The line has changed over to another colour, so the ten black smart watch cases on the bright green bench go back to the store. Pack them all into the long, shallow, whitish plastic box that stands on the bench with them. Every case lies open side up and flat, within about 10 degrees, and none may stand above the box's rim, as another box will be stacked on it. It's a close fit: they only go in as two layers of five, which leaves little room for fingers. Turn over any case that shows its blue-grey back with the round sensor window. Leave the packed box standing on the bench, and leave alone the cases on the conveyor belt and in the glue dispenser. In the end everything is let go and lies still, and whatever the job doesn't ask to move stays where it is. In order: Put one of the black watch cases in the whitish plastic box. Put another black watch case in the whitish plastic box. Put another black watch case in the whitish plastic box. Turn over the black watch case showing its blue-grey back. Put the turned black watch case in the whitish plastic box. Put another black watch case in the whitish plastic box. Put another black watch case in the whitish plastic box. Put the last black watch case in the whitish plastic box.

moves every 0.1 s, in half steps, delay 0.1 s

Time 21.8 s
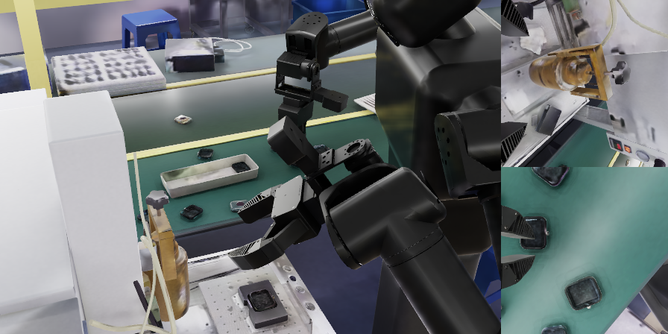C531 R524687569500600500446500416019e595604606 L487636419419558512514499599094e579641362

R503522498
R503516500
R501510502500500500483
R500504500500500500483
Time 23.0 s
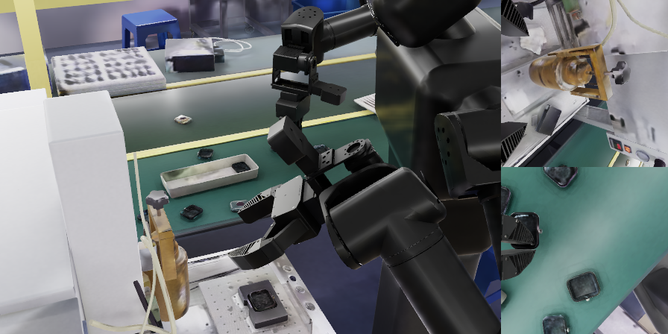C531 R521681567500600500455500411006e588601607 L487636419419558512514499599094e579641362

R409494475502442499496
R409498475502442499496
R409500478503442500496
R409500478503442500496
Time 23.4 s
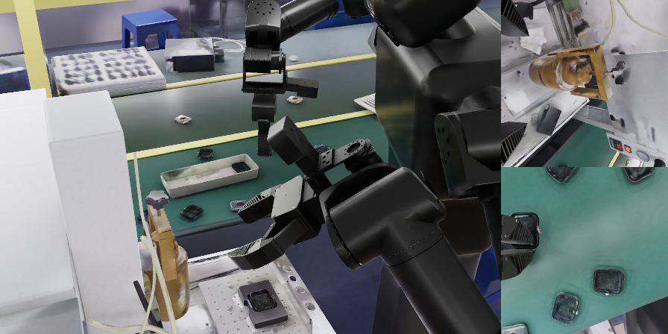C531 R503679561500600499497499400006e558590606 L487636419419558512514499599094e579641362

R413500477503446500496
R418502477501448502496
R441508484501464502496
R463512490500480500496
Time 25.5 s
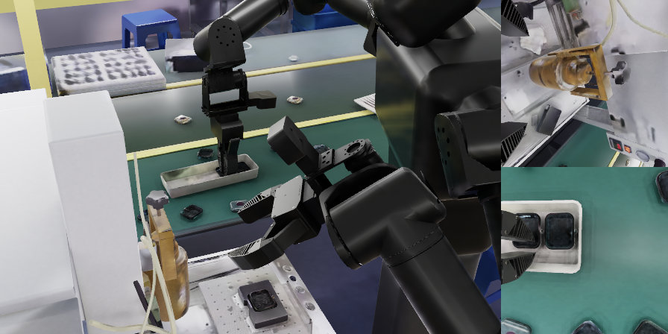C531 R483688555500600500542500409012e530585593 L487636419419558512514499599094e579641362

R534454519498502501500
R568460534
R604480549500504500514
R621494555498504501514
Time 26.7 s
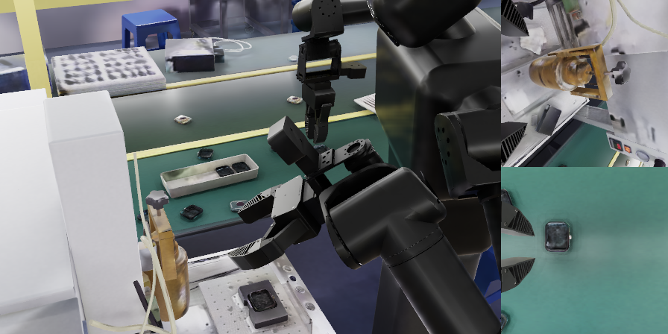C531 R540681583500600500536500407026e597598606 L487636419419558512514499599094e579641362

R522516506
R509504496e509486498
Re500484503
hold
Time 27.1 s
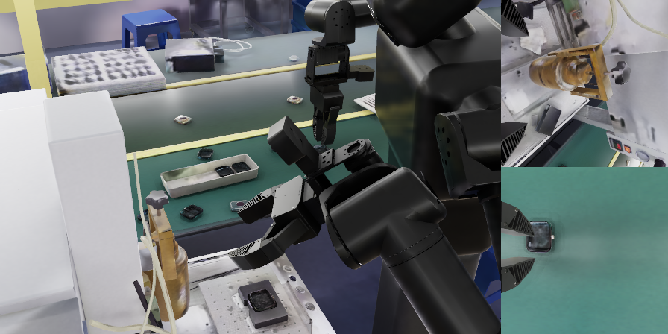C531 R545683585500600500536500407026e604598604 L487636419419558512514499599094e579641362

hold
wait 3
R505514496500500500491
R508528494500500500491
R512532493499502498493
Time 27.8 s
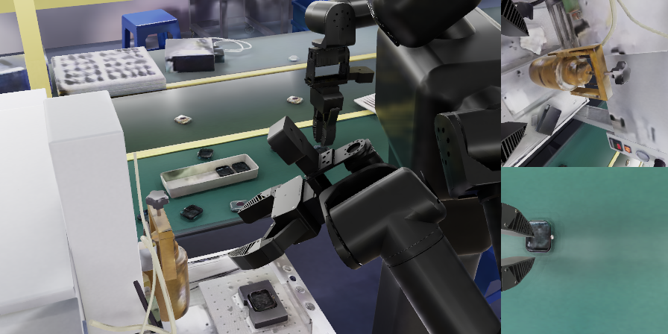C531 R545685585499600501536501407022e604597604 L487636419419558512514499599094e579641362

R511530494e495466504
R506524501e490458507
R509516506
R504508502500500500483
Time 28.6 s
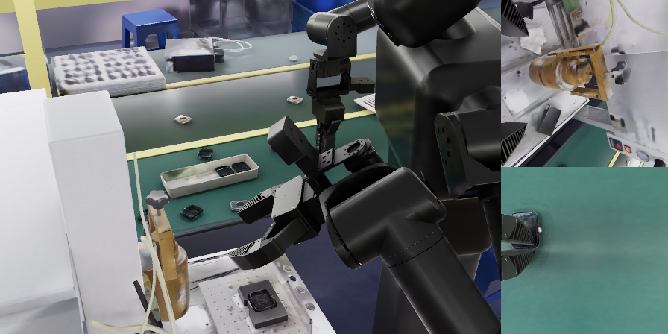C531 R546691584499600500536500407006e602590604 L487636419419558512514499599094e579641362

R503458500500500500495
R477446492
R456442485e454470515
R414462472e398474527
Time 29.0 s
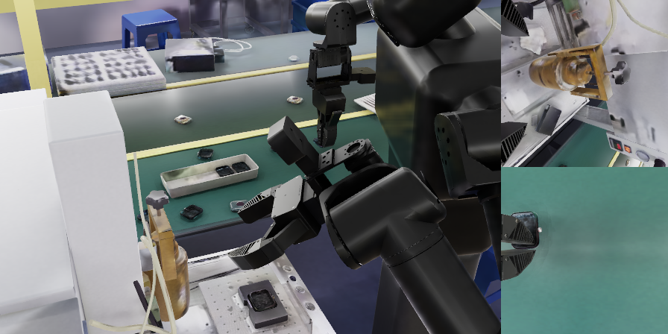C531 R545682582500600499536499407006e599589605 L487636419419558512514499599094e579641362

R387486459503498500495
R375498449500496500495
R371502444
R370504442500498500495
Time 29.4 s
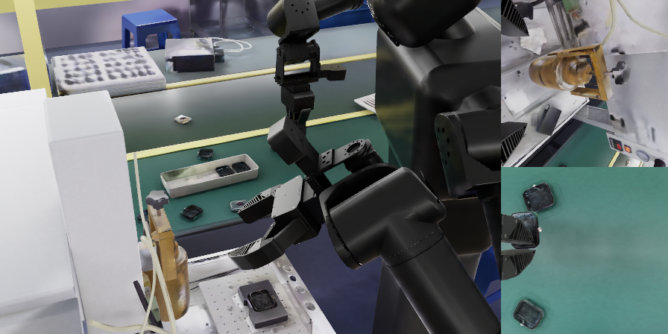C531 R519678572500600500539500408006e570590608 L487636419419558512514499599094e579641362

R370504440
R372504438497500500495
R370504440497500500496
R376506440498500501496
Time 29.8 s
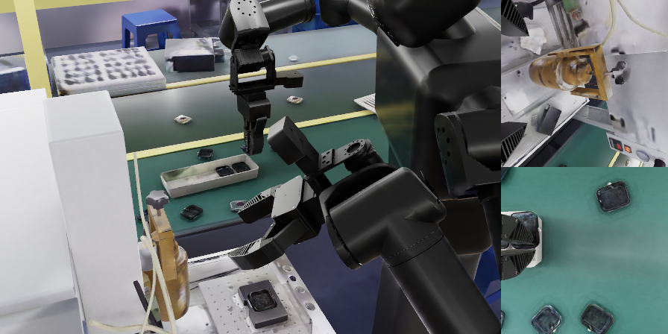C531 R495679561500600501541501409006e545595602 L487636419419558512514499599094e579641362

R383506443
R416512458497500500496e425492443
R447518469e452488459
R476514488
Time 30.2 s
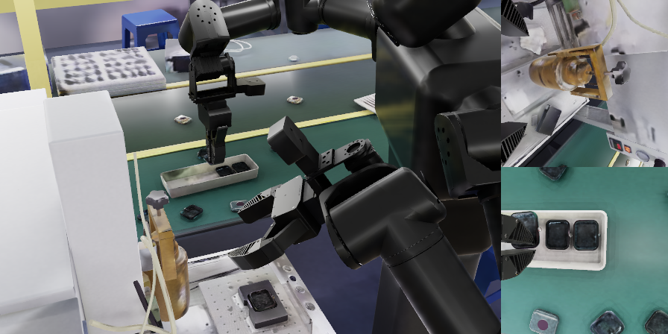C531 R475679552500600500543500410006e526596590 L487636419419558512514499599094e579641362

R493510490
R500508493
R500508490
R500508490
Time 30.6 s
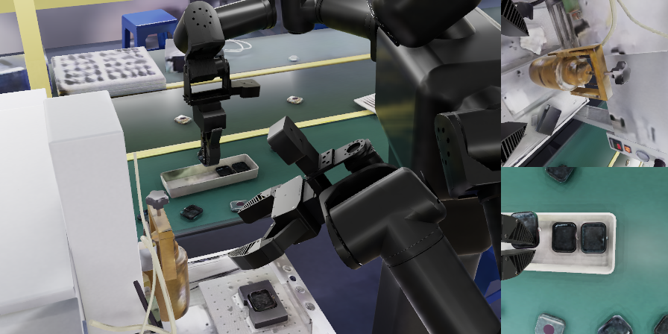C531 R473680552500600501542501409006e524595588 L487636419419558512514499599094e579641362

R500508490
R500506493
R499504496
R500502497
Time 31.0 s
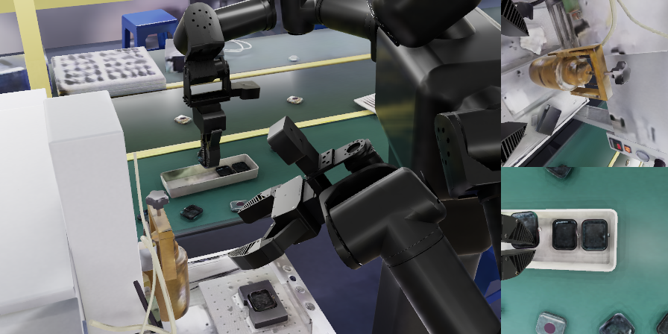C531 R473681551500600500542500409006e524596588 L487636419419558512514499599094e579641362

hold
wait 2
R499510498500510500496
R497520500500520500496
R500534507502516499496
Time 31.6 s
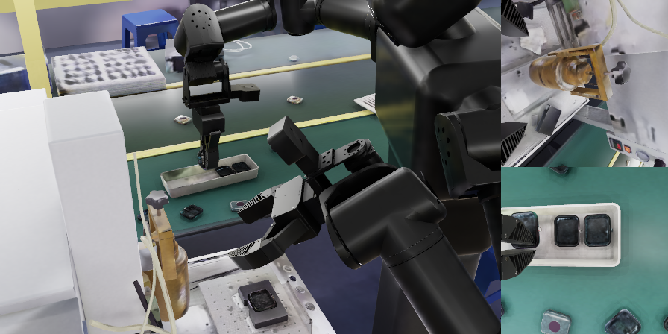C531 R472682550499600499537500407006e524596588 L487636419419558512514499599094e579641362

R502542506502506499496
R504534502
R502524499e496494498
R498510501500500500514e496488498
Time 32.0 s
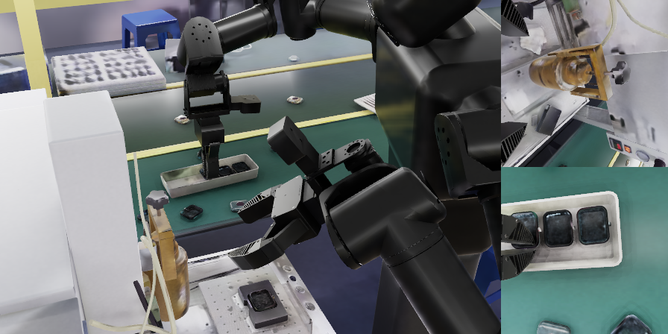C531 R473689550500600500533500405006e524599588 L487636419419558512514499599094e579641362

R501502504502500499507
R500494500
R500486497
R500466500
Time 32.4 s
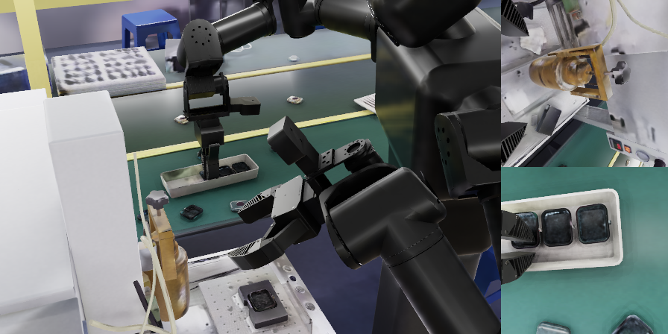C531 R473689550500600500532500405013e524597587 L487636419419558512514499599094e579641362

R501452502
R504452495502516493500
R510458487505530484500e484462485
R514476485506544475500e475468476
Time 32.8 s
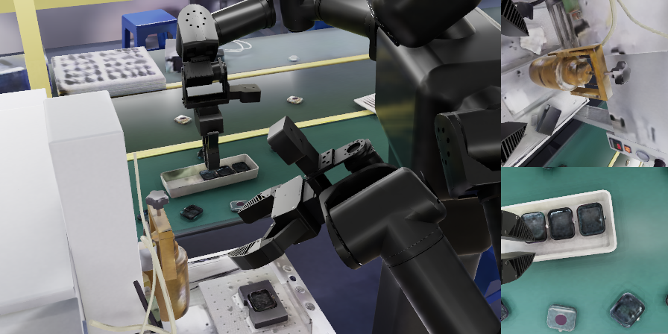C531 R474680548505600500524498403013e523593587 L487636419419558512514499599094e579641362

R518490484507556470500
R526502481502564463540
R528504474497568460540
R526504475492570459540
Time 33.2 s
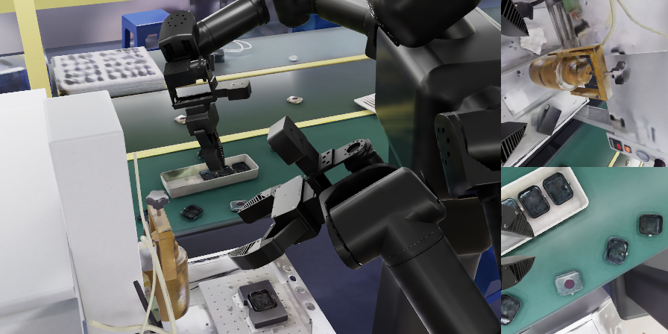C531 R479677541529595492481498402032e520590584 L487636419419558512514499599094e579641362

R528504471486570461522
R530506473481570464511
R533504468478570467500
R532502466471570472500
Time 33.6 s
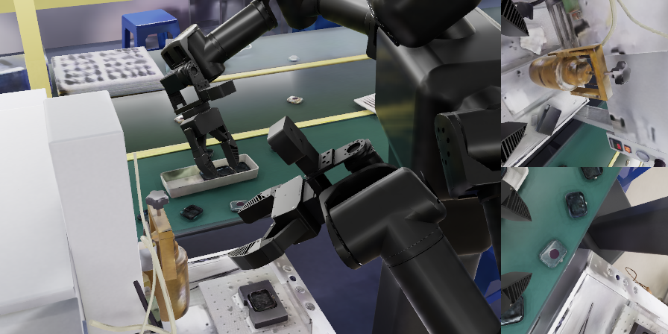C531 R484677534542582461433499426062e525593589 L487636419419558512514499599094e579641362

R532502463466568475500
R532508466466566478500
R532514466465564484500
R526524478476542491500
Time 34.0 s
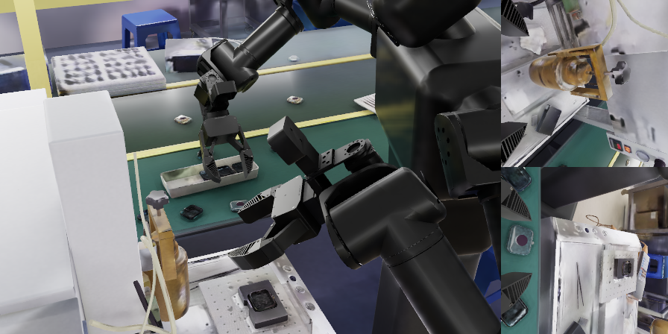C531 R488677526523561424405499470062e539596599 L487636419419558512514499599094e579641362

R520534487485522494500
R507518492493510498500
R506510501
hold
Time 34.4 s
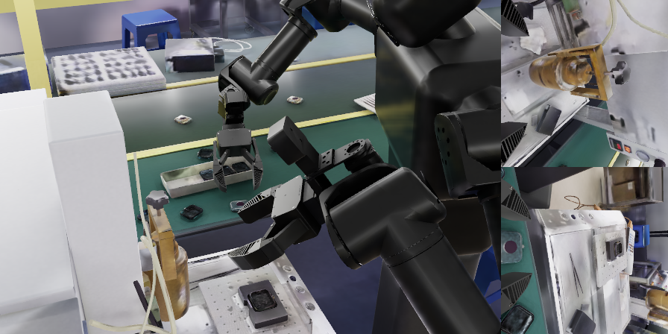C531 R491682523513553416401501486062e544599601 L487636419419558512514499599094e579641362

hold
hold
R498514501
R498530501
R501536502
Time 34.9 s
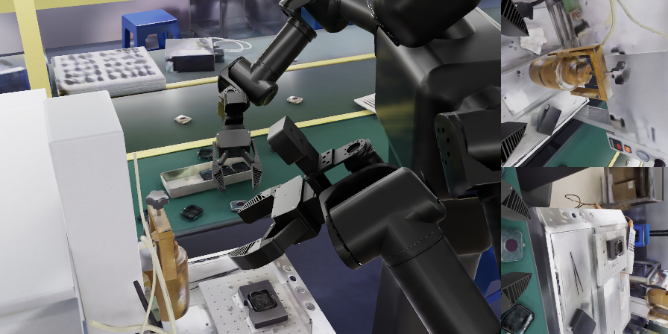C531 R491683523512553416401500486062e543600601 L487636419419558512514499599094e579641362

R502534503
R502526503
R502522503
R501512502500500500472
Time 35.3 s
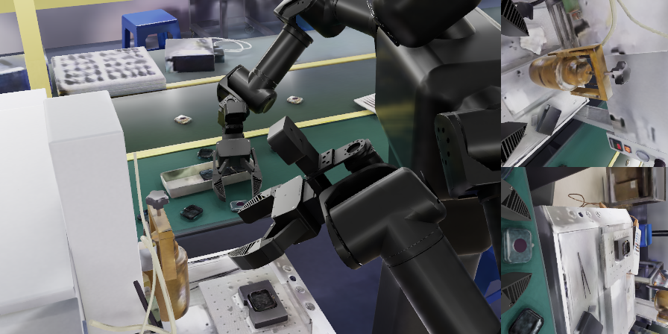C531 R491689523512553416401500486062e541603599 L487636419419558512514499599094e579641362

R501506502500500500472
R501502502500500500479
R501502502502500499490
R503502500502500499490
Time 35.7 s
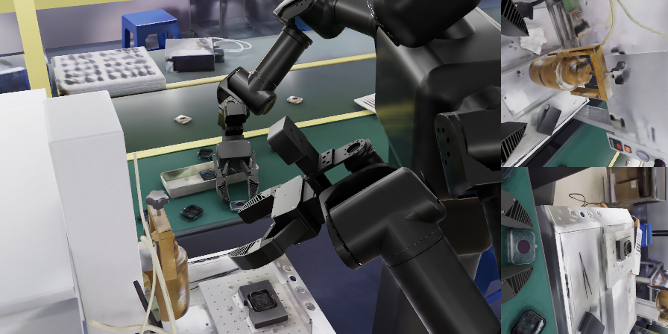C531 R491690524512553416401500486045e540603599 L487636419419558512514499599094e579641362

R503502500500500500490
R501482502
R501464502503498500490
R496458501519482506490
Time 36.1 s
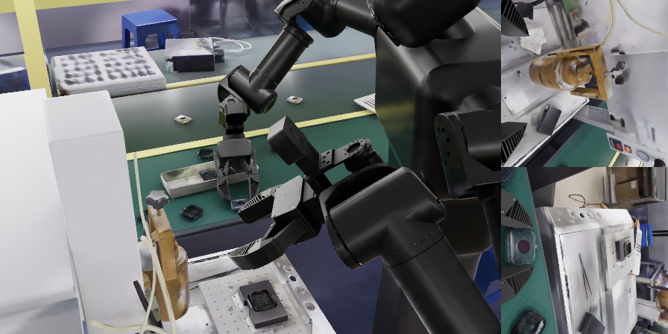C531 R491688524512554416401501486045e541602599 L487636419419558512514499599094e579641362

R493460500534468509490
R483464498543456518490
R485478496550450523490
R484484495550448530490
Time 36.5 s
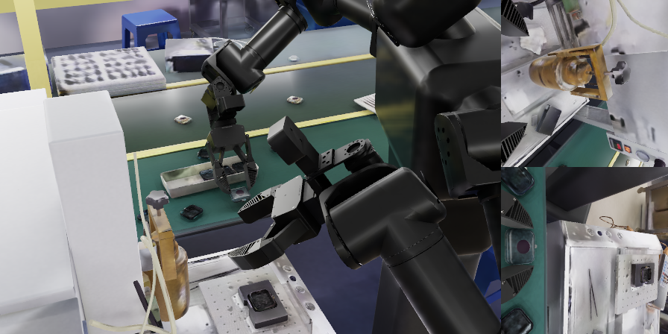C531 R491683526526576440408501461045e538594599 L487636419419558512514499599094e579641362

R486488498550448533490
R489490498545448537490
R489490498541446539490
R493492500537448542490
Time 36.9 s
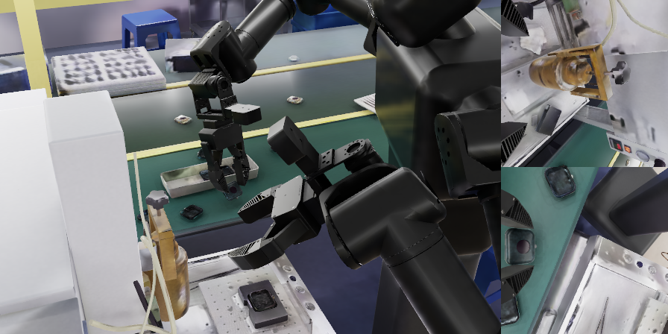C531 R487682527518597482430500429045e531585594 L487636419419558512514499599094e579641362

R493492498532448546490
R496492498527448550490
R495492496524448552490
R498494497517452550490
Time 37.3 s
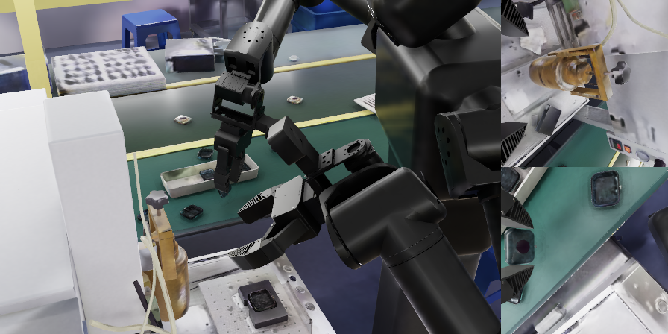C531 R483681528482598507463499407045e530581592 L487636419419558512514499599094e579641362

R502496499512454546490
R502500499505458544490
R502502499503462540490
R503508500500466537490
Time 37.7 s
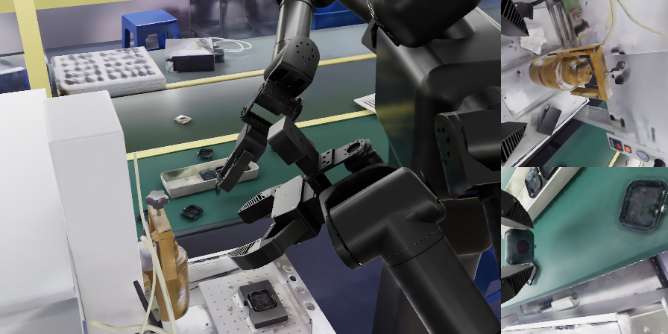C531 R480679528445584502497500400045e537584597 L487636419419558512514499599094e579641362

R506516501496466535490
R506532505496476525490
R506548508498488514490
R502538503498494507490
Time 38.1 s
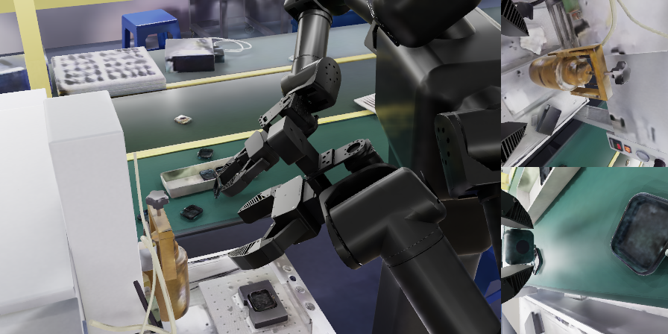C531 R480683527428568486519500402045e545590602 L487636419419558512514499599094e579641362

R504530502
R500512500500500500523
R499502498500500500523
R499498498500500500518
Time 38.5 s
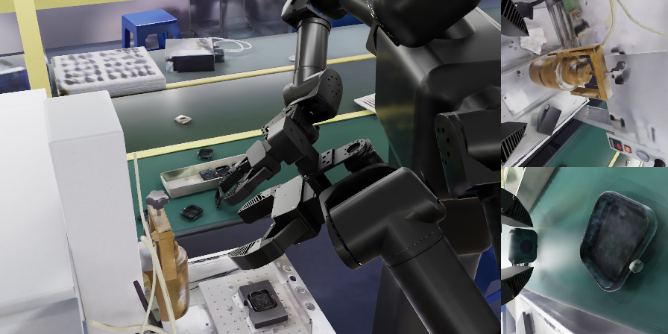C531 R480688528427567485520500402054e543593601 L487636419419558512514499599094e579641362

R499498498500500500507
hold
hold
hold
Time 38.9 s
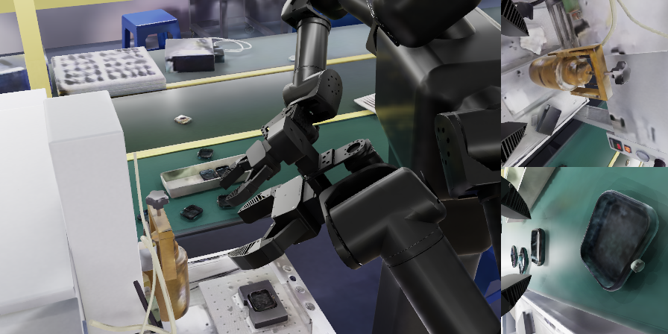C531 R480688528427567485520500402066e544592602 L487636419419558512514499599094e579641362

hold
R500480500
R500460500
R500460497502500486500
R502468493505500474500
R493470488506498468500
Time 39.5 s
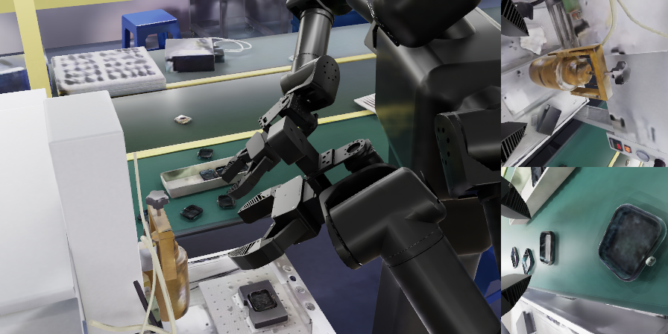C531 R482683528434574487519500402066e546588602 L487636419419558512514499599094e579641362

R496486488509498458500
R490494493511498454500
R490500493511498452500
R486500495513500450460
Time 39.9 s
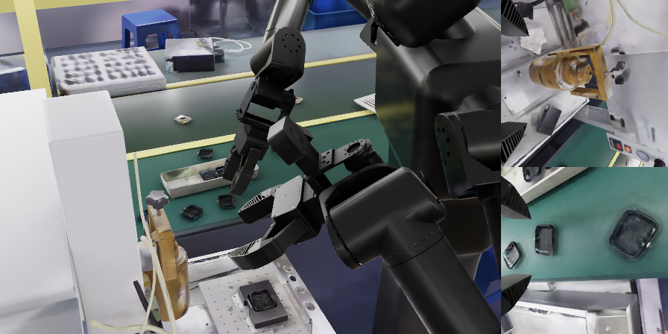C531 R484682526464593492520499402066e534577594 L487636419419558512514499599094e579641362

R488502494513500448460
R488504497510500463469
R488506501506502475488
R498506501502502486500
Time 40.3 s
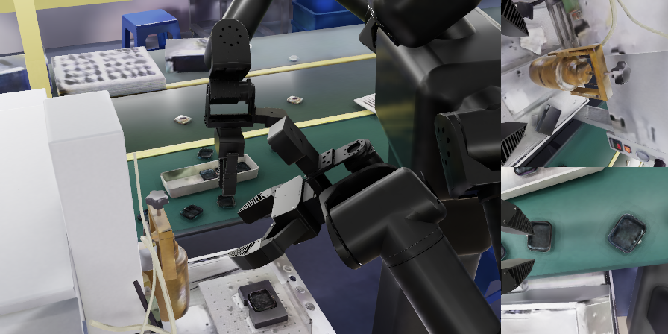C531 R484682524496600499520500402029e519569578 L487636419419558512514499599094e579641362

R493502500
hold
hold
R502516496500502500490
R502528493500506500490
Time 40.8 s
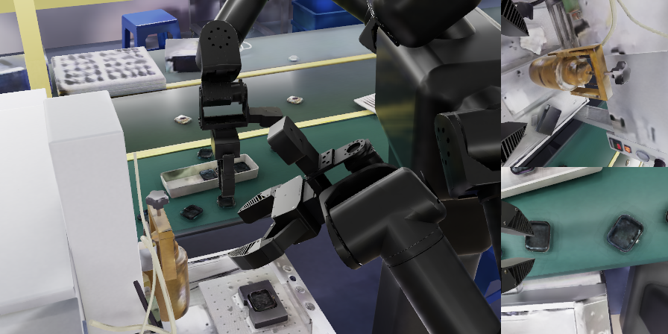C531 R483683524500600500519500402026e517570575 L487636419419558512514499599094e579641362

R505534494502506499493
R506534495
R503526498
R500518500
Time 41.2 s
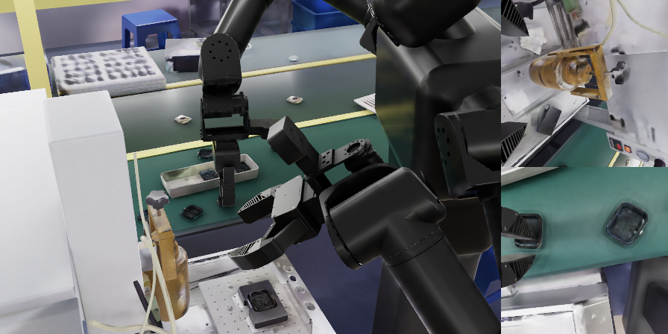C531 R484689523500600500516500401018e515573574 L487636419419558512514499599094e579641362

R498508501500500500482
R500502500500500500482
R500500500500500500490
hold
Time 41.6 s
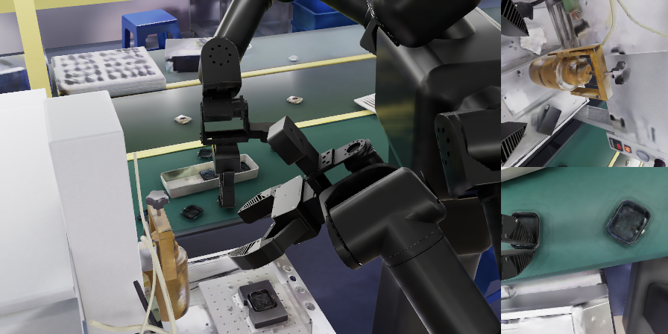C531 R484691523500600500516500401006e515574574 L487636419419558512514499599094e579641362

R500482500
R500462500
R486446511498496501496
R475440524498492501496
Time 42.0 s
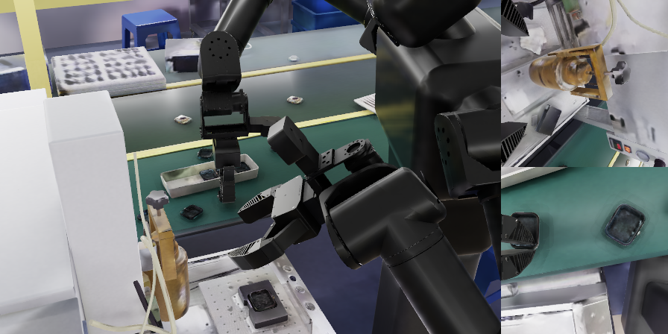C531 R484686524501600500517500401006e516572575 L487636419419558512514499599094e579641362

R445458553500484503496
R425480576500476503496
R422496583501478502496
R429502575501478502496
